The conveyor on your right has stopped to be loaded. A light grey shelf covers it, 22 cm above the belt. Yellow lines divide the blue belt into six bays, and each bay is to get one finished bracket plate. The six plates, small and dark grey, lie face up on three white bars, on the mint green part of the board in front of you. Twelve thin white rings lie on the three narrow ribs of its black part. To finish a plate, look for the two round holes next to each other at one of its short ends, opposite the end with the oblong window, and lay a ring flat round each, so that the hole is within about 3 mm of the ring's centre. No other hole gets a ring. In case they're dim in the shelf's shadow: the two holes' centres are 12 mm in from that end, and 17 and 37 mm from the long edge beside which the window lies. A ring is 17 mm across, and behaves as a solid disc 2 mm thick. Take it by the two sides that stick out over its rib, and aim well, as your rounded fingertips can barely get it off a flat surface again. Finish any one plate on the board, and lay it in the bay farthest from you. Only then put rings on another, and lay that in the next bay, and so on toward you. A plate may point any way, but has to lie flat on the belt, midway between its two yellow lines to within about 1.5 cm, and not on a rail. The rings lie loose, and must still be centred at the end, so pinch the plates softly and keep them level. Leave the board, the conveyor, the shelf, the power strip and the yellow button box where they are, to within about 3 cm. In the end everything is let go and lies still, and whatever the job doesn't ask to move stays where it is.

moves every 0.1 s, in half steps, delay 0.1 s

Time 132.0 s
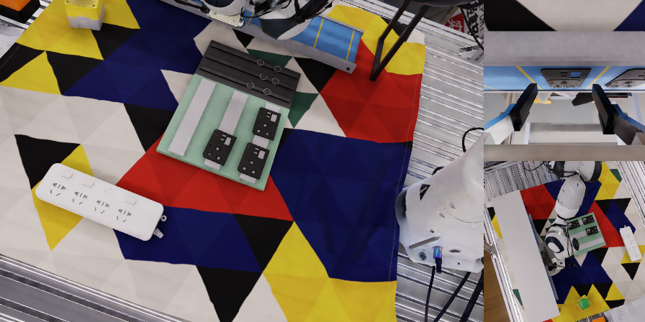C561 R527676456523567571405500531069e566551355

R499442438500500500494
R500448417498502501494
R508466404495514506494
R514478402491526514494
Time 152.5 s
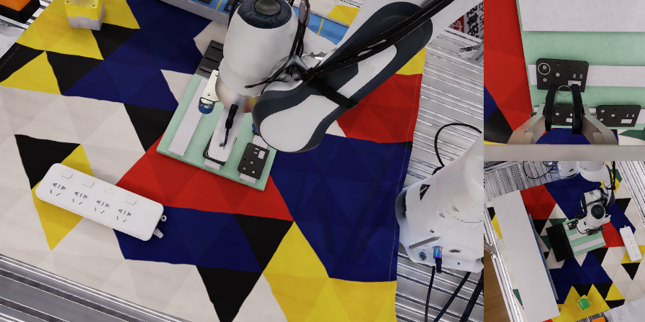C561 R520677352499600498530503595015e587526332

R484522469
R490526487
R492530496
R492528499
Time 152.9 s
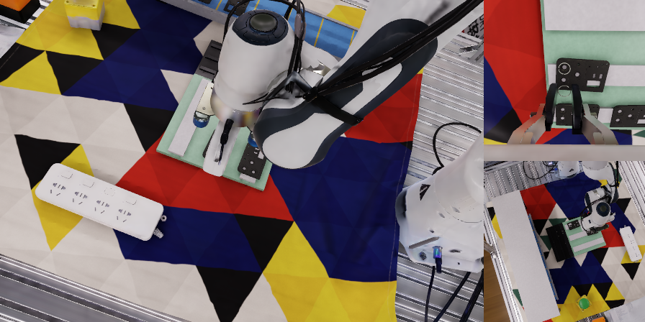C561 R518677347499600498530502595015e586526330

R490526500
R490524500
R490524500
R488522501
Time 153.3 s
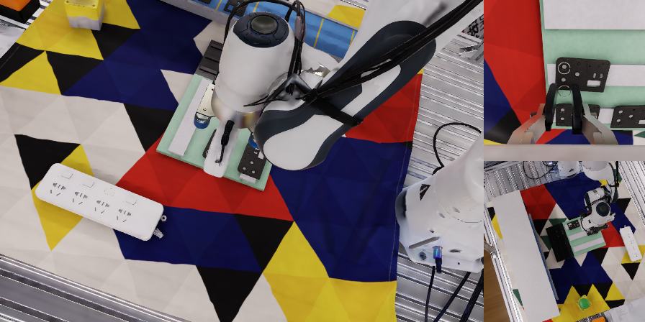C561 R518678347499600498530502595015e585526330

R490522500
R488516501
R490510503
R491502504
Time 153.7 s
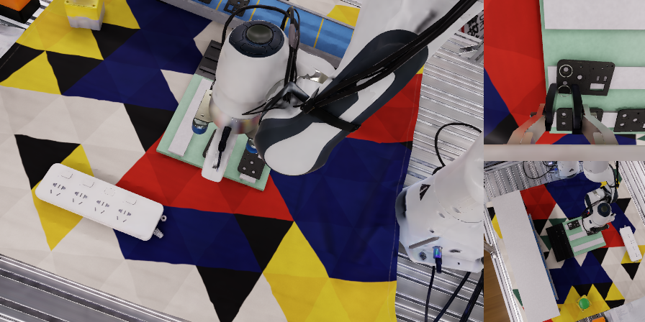C561 R518681346500600499530501595015e583528330

R496498505
R501494504
R504494502
R504494499
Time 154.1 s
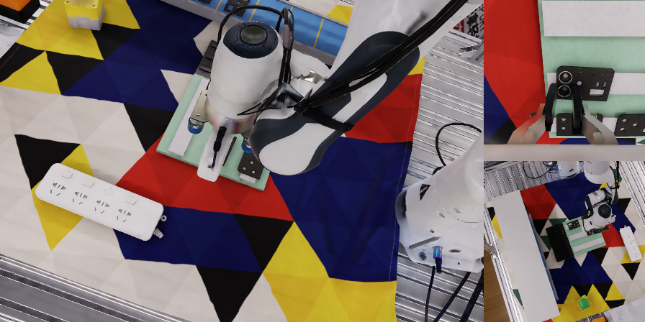C561 R516681347500600500531500595015e582529330

R504494499
R505494496
R504494499
R504494499
R504494499
R504494499
R504494499
R504494499
R504494499
R504496499
R504498499
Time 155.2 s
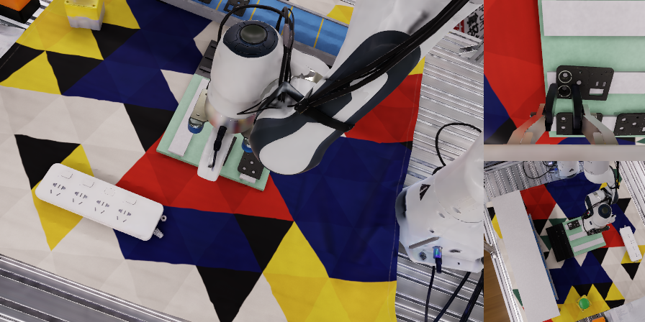C561 R517681347500600500531500595015e582528330

R504500499
hold
hold
hold
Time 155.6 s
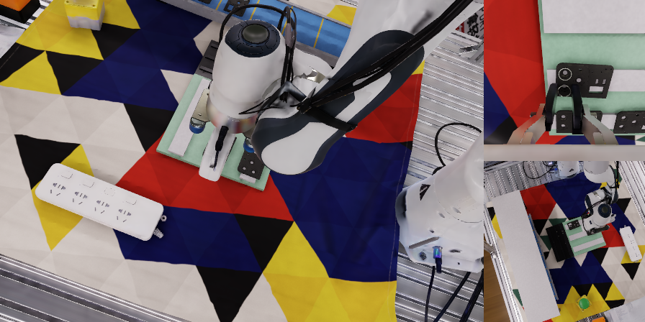C561 R517681347500600500531500595015e582528330

hold
R496500501
R496500501
R496500501
R496500501
R496500501
R496500501
R496500501
R496500501
R496500501
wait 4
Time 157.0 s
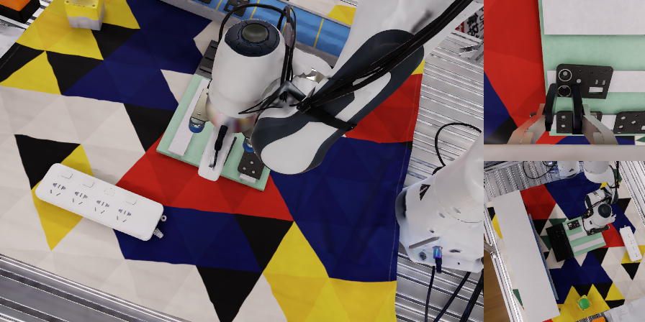C561 R517681347500600500531500595015e582528330

R500502500500500500514
R500502500500500500512
R500502500500500500507
hold
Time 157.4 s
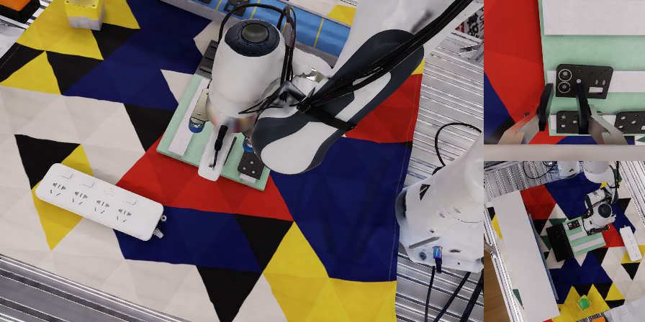C561 R517681347500600500531500595026e582528330

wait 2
R501494502
R501484502
R501482504502492496539
R501480504504486492539
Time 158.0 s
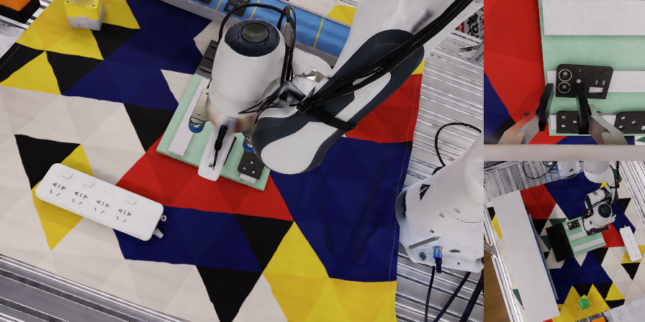C561 R517680347500600500530500595033e583528330

R505480506508470481526
R506480508512456473507
R504482509518438461500
R502484509521424454500
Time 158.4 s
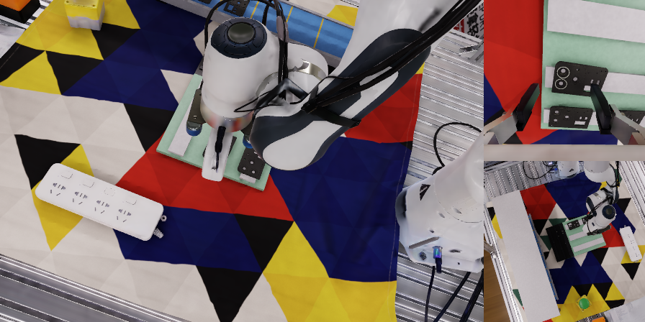C561 R518679348508600505515494599065e583528329

R498488511524412449500
R496496511525406446500
R495506514527404442500
R494514515527404439500
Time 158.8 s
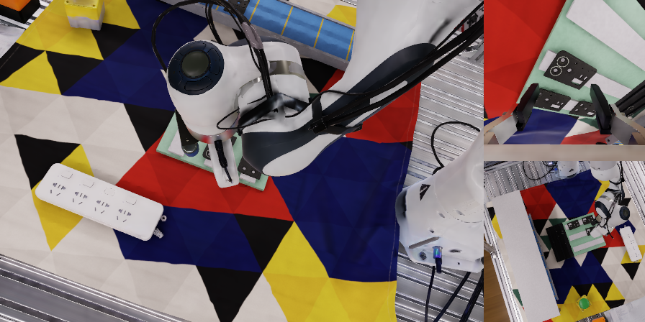C561 R519674349525593526470482594065e581528326

R494518515527406439500
R491518514524406439500
R491518512522416446500
R493514510518426451500
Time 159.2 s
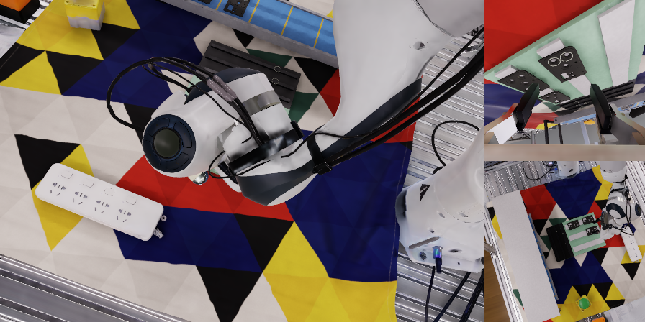C561 R518674351531579553426485566065e575532321

R496512508514444462500
R498510507511458469500
R498508507508472477500
R499508506504480482500
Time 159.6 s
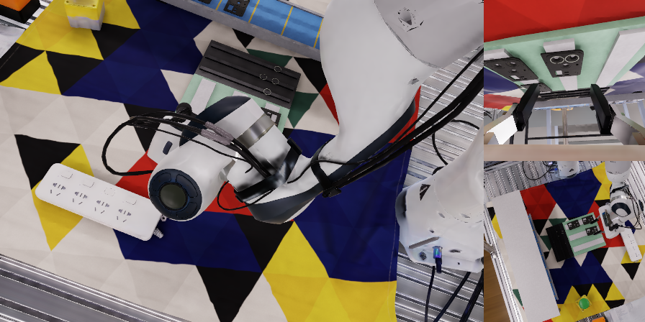C561 R518674353526570567409494542065e572534318

R498508504502488486500
R500510503502492489500
R500510500501494492500
R500512500501494492500
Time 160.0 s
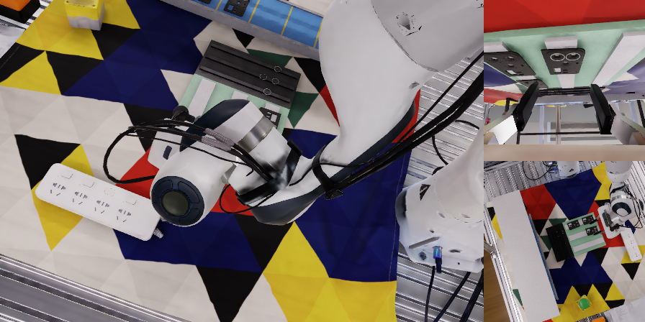C561 R518674354525568569407497537065e572535318

R499512498501496492500
R499512498501496494500
R498510497
R498506497
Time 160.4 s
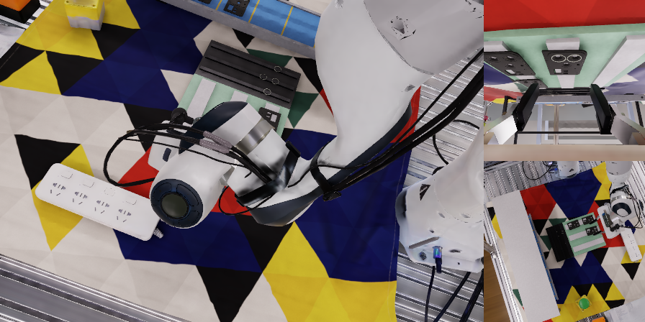C561 R518675354526567569406499535065e571535317

hold
hold
R500496500
R501496502
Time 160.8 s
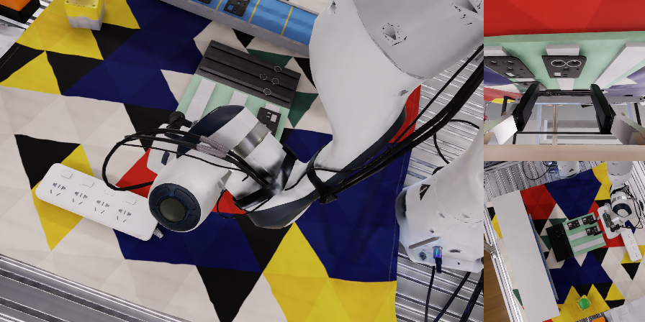C561 R518676353526567570406500535065e570536317

R503496500
R503496500
R503496500
R503496500
R503496500
R503496500
R504504505
R504512509
R506524511
R508536511
R507542510
R506544508
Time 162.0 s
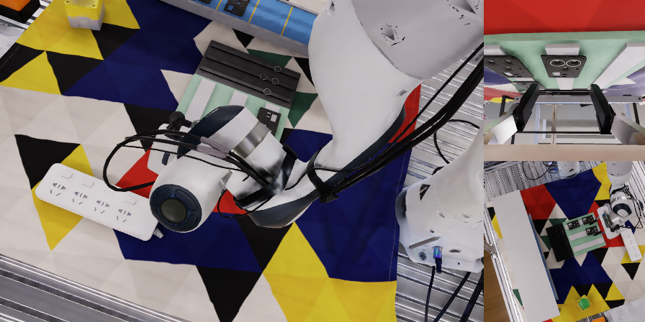C561 R518676354525566570406501534065e570536317

R502538506
R499530506500504503500
R496524505498506504500
R494520505499506506500
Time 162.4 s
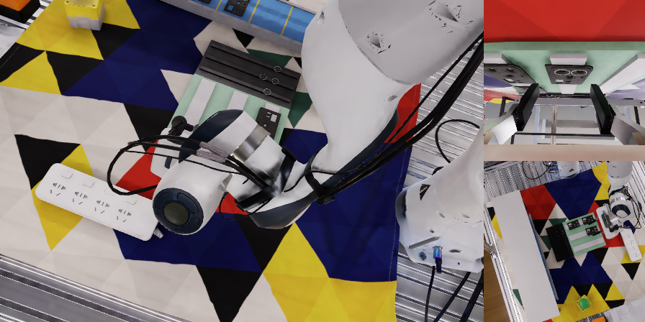C561 R519679354526566570406502533065e568538317

R494520505499506506500
R494522505499504506500
R495522504
R495520504
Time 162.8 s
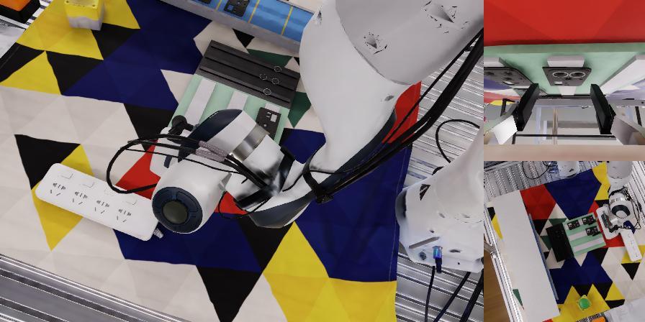C561 R519680354526567570406500535065e567538317

R497512502
R497506502
R497498500
R497496500
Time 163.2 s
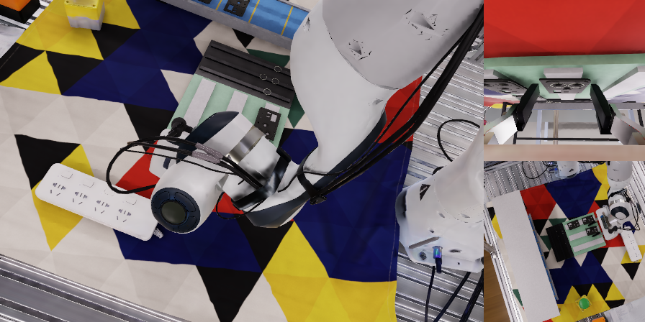C561 R518683355526567569406500535065e566540317

R500496500
R500496500
R500496500
R500496500
R502496499
R502496499
R502496499
R502496499
R502496499
R502496499500500500495
R502496499500500500495
R502496499500500500494
R502496499500500500494
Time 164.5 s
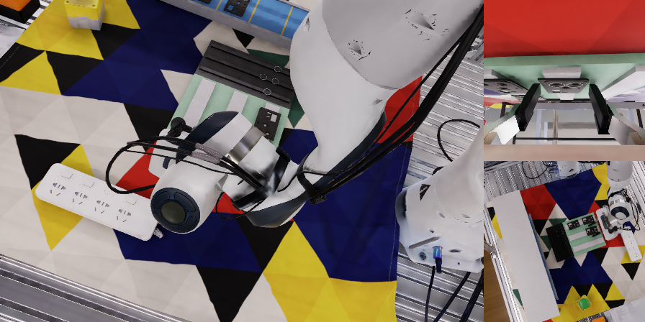C561 R518683355526567570406500535061e566540317

R502496499500500500494
R502496499500500500494
R502496499500500500494
R502496499500500500494
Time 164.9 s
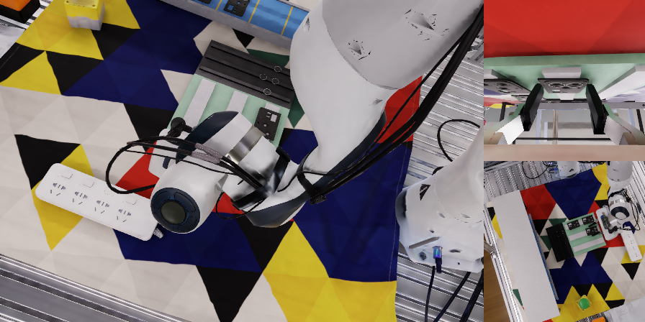C561 R518683355526567570406500535052e566540317

R502496499500500500494
R502496499500500500494
R502498499500500500495
R504498499499500498495
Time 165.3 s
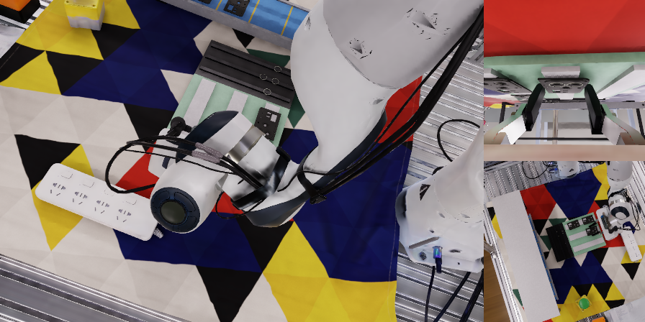C561 R518682355526567570406500535050e566540317

R504500499499500498507
R504500499
hold
hold
hold
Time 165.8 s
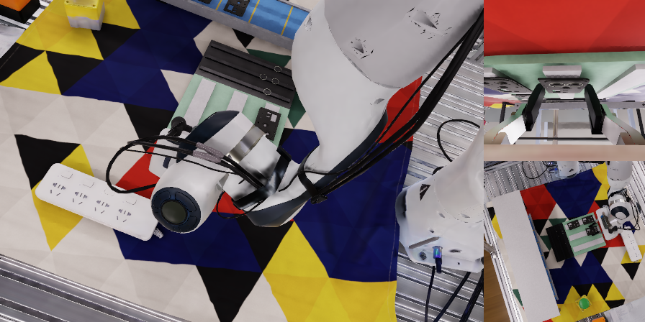C561 R518682355526567570406500535050e566540317

hold
R500494500
R500490500
R501472502
R502456506
R513446533
R522444556
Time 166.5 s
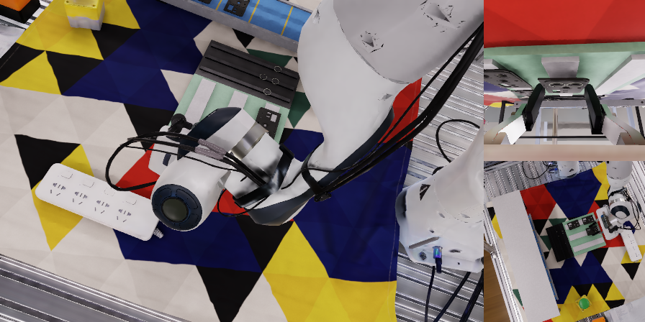C561 R518679355525567570406499535050e568538318

R535454596
R545464629
R549478651
R552488661499496498500
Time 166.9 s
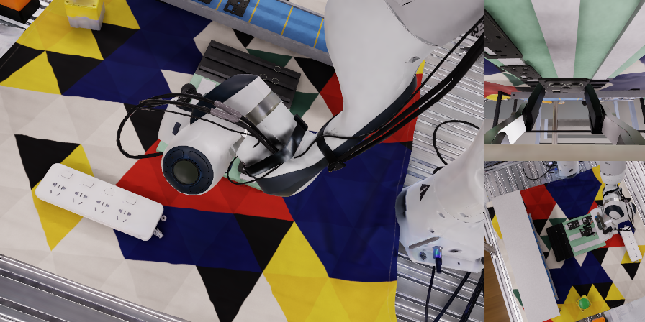C561 R522672368526566570407499536050e574533322

R552494661497494500500
R549494658497492500500
R545492656497492500500
R543490656499492498500
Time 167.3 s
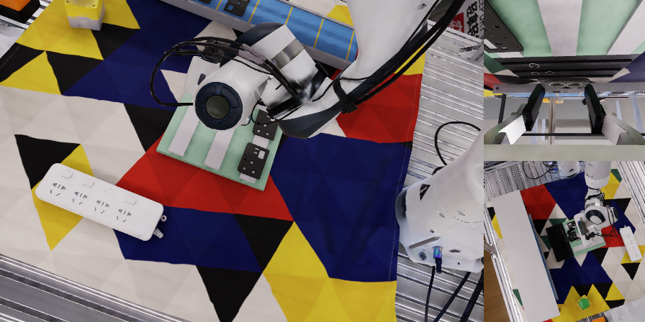C561 R531671393525567570406499534050e577531331

R541490657499492498500
R538490659499492498500
R534492665
R533496670
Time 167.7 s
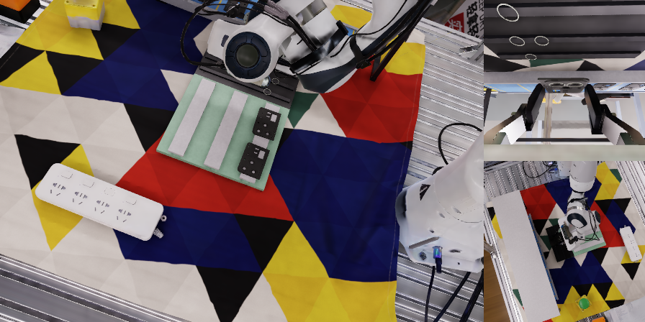C561 R539669415524568570405500532050e580531338

R529506664
R527520658
R516534634504496495500
R508544614504496495500
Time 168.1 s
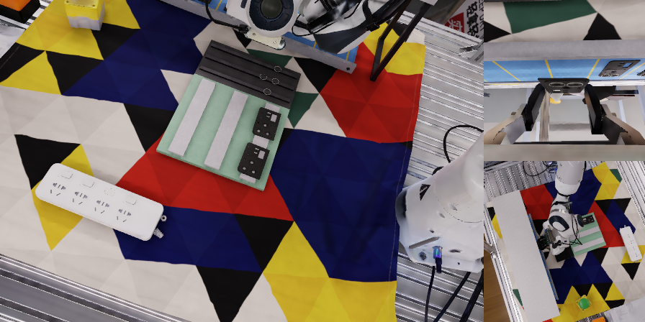C561 R547667436523569569405498532050e582533346

R498550587504496495500
R491552567504494495500
R487548550504494495500
R488544537503496498500
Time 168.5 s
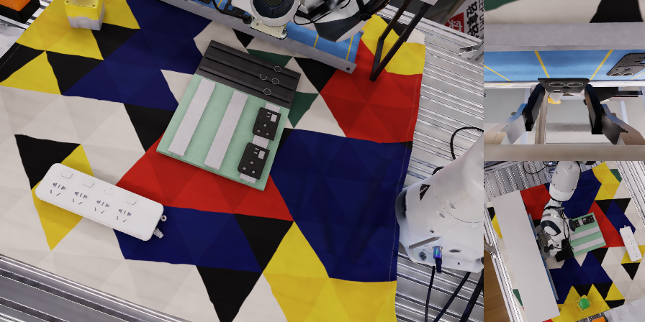C561 R549671445523568569405500532050e578537351

R489538531
R489534528
R491526527
R491522527
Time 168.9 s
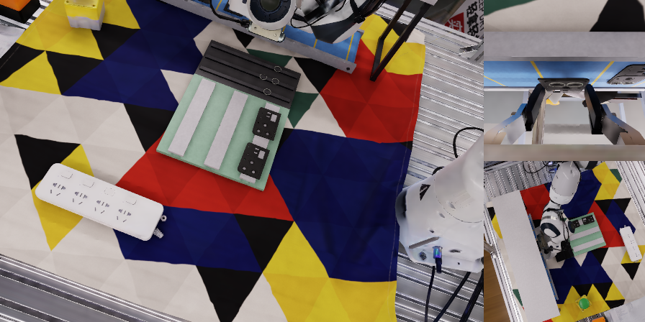C561 R549674446524568569405501532050e576540353

R491518527
R491516527
R491516527
R491518524
R492518523
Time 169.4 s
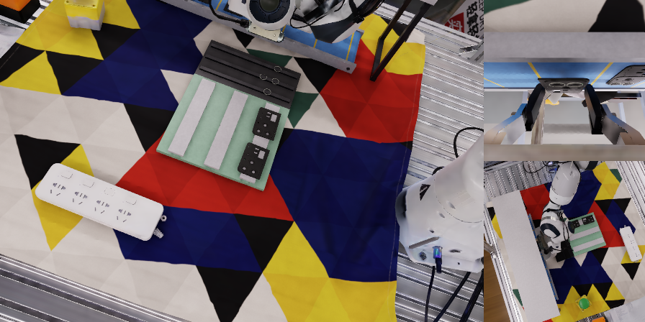C561 R548675447523568570405500531050e575541353

R495516516
R497510510
R498502504
R499496498
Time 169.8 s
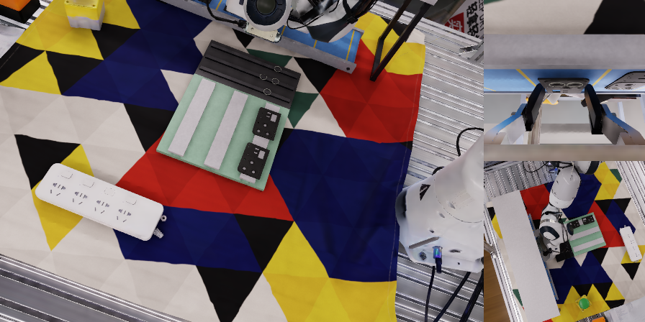C561 R547678450523567570405500531050e573544355

R500492497
R501492494
R502492493
R502492493
R502492493
R502492493
R502492493
R502492493
R504494495
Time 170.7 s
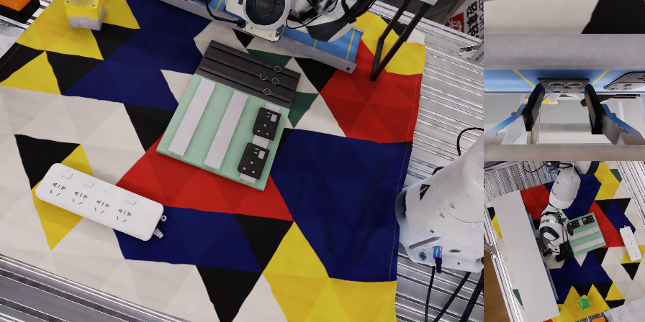C561 R547677450523567571405500531050e572544355

R504496495
R504498495
hold
hold
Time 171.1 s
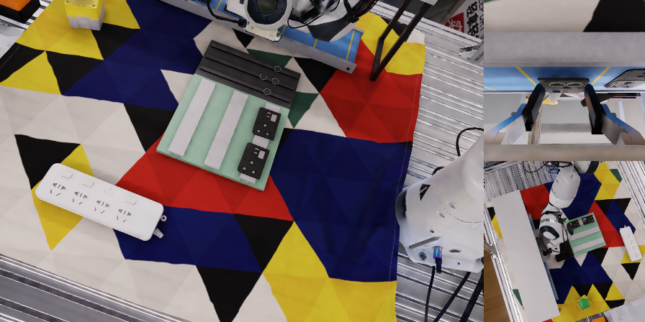C561 R547677450523567570405500531050e573543354

hold
hold
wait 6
R500500503502500499522
R500500503502500499522
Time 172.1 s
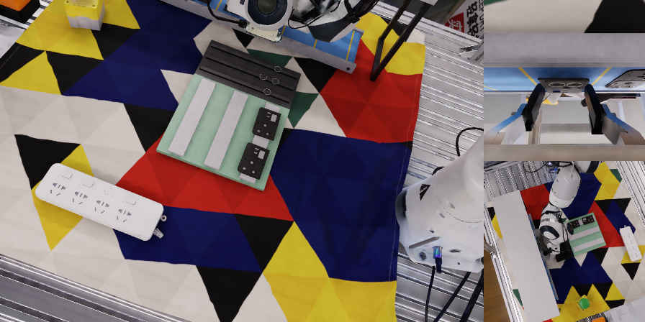C561 R548677449523567570405500531054e573543354

R500500503502500499513
R498502501
hold
hold
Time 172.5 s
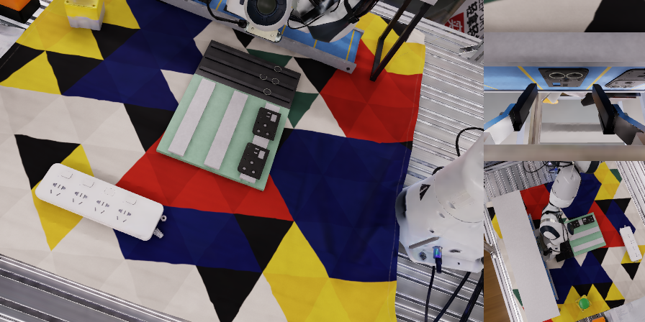C561 R548676450523567571405500531070e573543354

hold
R498490501
R499478498
R494460479500500500495
R490440460498500501495
R489442436497502502494
R494450416494508505494
R502466403487526512494
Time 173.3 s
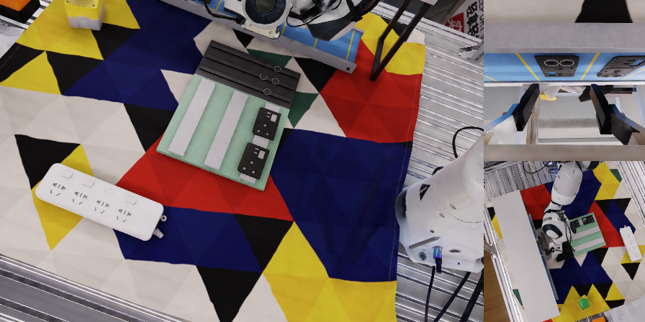C561 R545671447522565573405498530064e575539351

R507480400481542522494
R509488403476562531494
R512492406472574539494
R515494414469582546494
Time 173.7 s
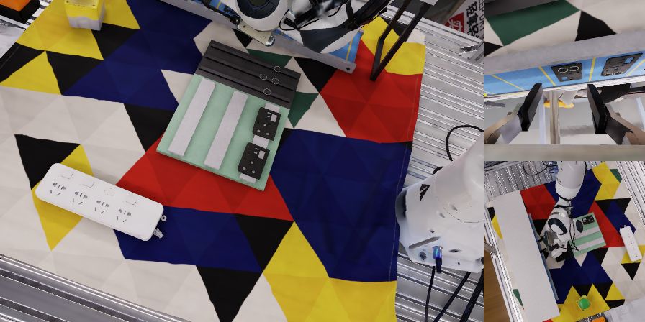C561 R544668434528573563414490550055e580534346

R517496420470586550494
R520496424469590551494
R522496426468592554494
R519496426471594557494
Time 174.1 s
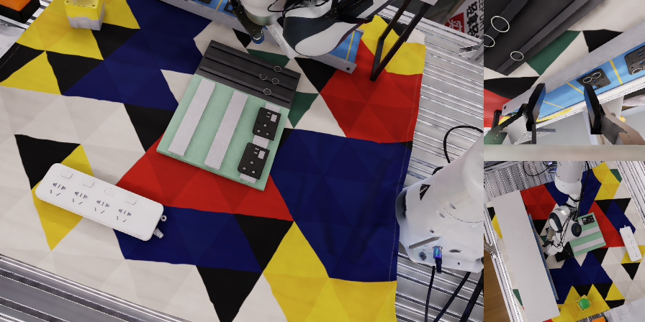C561 R546669423532587538446483583047e585531345

R515496424473594558494
R515498421475592557494
R516500418474590555494
R515506421479578548494
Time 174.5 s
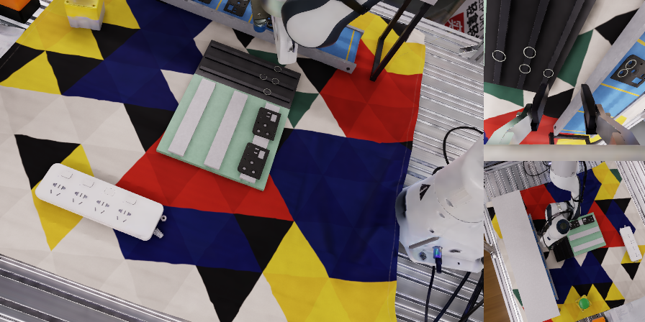C561 R549671413520597513493488599039e592527346

R515510424483566540494
R513520440489546528494
R506526455493530520494
R501524474496518515500
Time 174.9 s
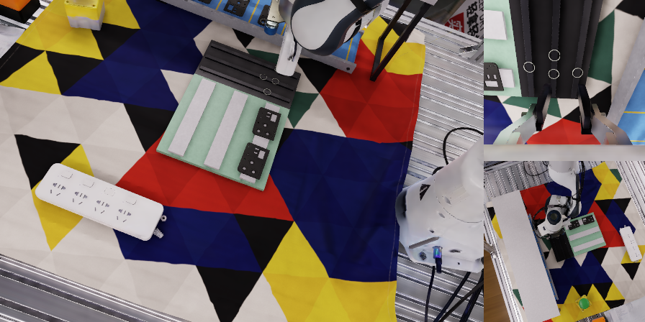C561 R552675403505600501524498597030e596525345

R496520491498510511500
R493514500499506508500
R493510508499504506500
R492508509499504506500
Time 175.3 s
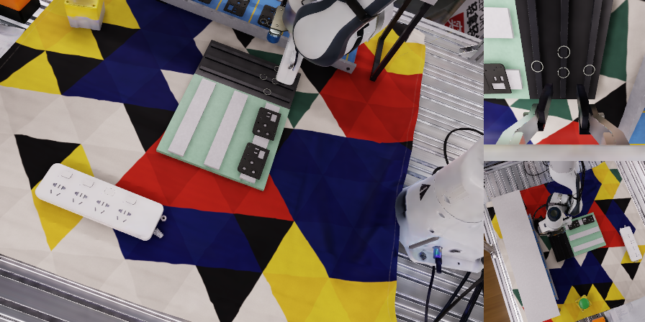C561 R552677400503600500529499596028e596526345

R492508509499504506500
R492508509499504506500
R492508509499504506500
R493506508
R496506508
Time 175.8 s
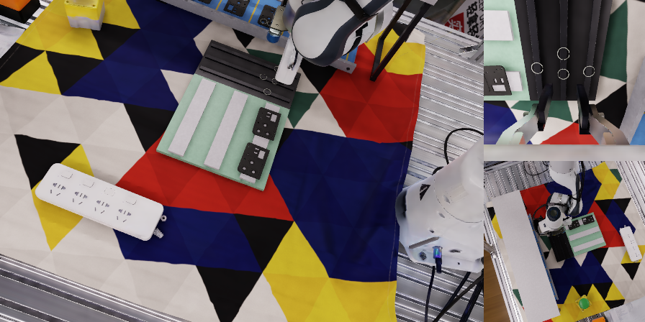C561 R552677400501600500530500595028e596526346

R496504505
R495500504
R495498504
R496498501
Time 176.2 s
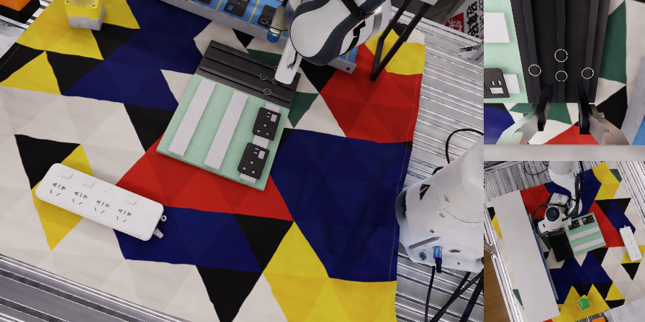C561 R552678401500600500531500595028e595526347

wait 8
R496500498
R490502500
R474504505
R459506509
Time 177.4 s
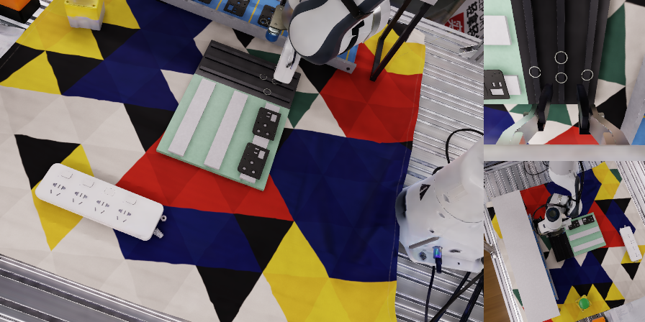C561 R551678401500600500530500595028e595527347

R448512511
R444520512
R456526508
R469530506
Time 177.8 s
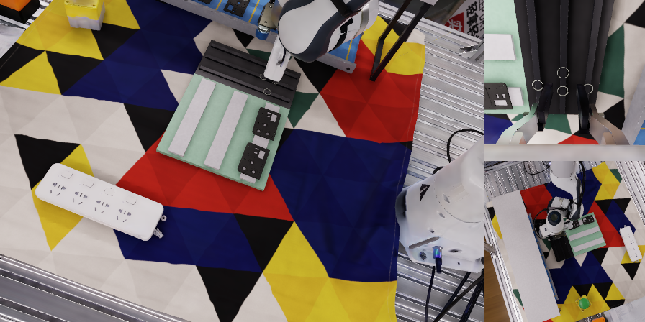C561 R545679402500600500529500596028e592528348

R482526503
R490520503
R491512504
R491504504504506502500
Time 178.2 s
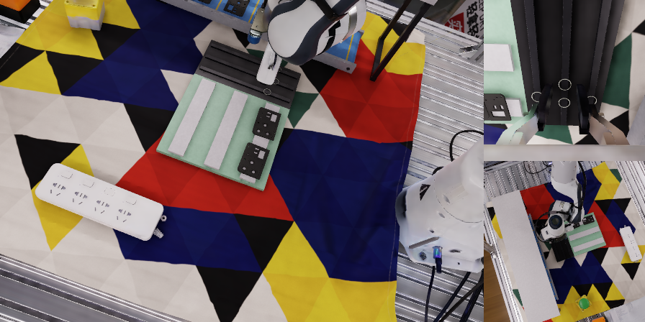C561 R543683402501600498528501596028e588531351

R491500504504504502500
R491498504504504502500
R492500503504504502500
R492502503504504502500
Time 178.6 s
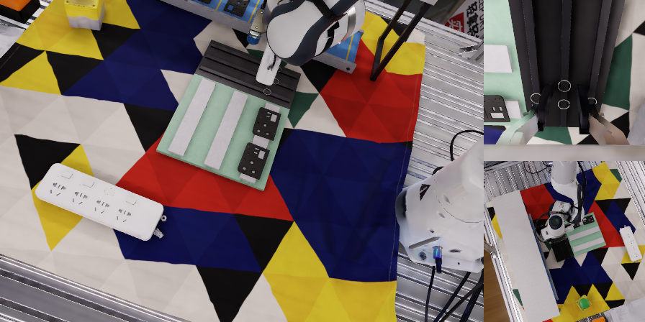C561 R543683403501600499528501596028e588531351

R494504502
R497506500
R499506498
R499504498
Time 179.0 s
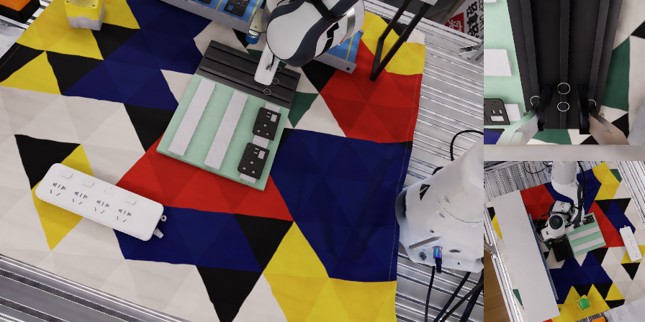C561 R542683403500600500529500596028e588531351

hold
hold
hold
R500502500500502500484
